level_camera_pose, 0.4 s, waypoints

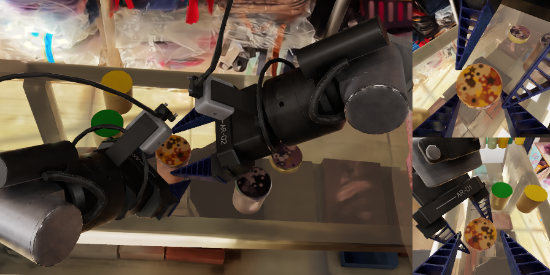R 12 672 362, -81 58 -3, -4 0 100, 65. L 6 719 358, 59 60 54, 68 0 -74, 63. Camera 738, 7 87 49, 100 -8 0
R503668340419558497496500600065 L501680339559560554568500426063

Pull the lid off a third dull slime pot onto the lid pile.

R503668340419558497496500600006 L501680340559560554568500426000
